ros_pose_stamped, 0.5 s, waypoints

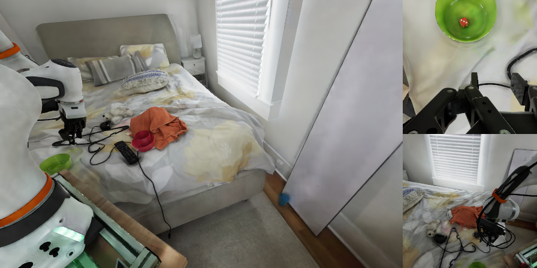R 395 -226 127, 33 22 -92, 50 -87 -2, 46. Camera -425 -42 527, 46 -67 -59, -86 -51 -8
pose: {position: {x: 0.3948, y: -0.2258, z: 0.1266}, orientation: {x: -0.947, y: -0.251, z: -0.191, w: 0.063}}
gripper: {position: 0.0460}

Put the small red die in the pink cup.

pose: {position: {x: 0.4687, y: -0.1521, z: 0.1020}, orientation: {x: -0.948, y: -0.313, z: -0.007, w: 0.059}}
gripper: {position: 0.0363}
